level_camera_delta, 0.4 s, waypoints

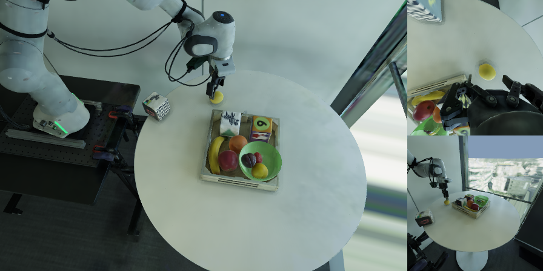R 61 806 706, -2 100 -3, 48 3 88, 88. Camera 874, 1 86 52, 100 -1 0

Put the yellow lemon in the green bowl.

R502544505504501498501
